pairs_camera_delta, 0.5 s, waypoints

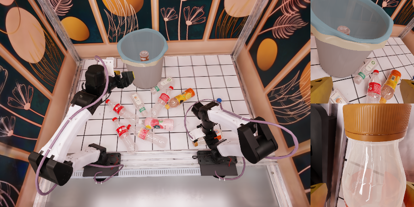R 283 197 930, 19 69 70, -28 -65 71, 80. L -141 -140 792, 47 -53 71, 86 11 -50, 73. Camera 952, -3 -49 -87

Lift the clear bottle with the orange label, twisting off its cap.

R: position x=-7 y=-2 z=+9 rotation rx=+0.8 ry=-1.6 rz=+2.0 grip=+1 | L: position x=+5 y=-3 z=-15 rotation rx=+3.3 ry=+5.0 rz=-0.7 grip=+1
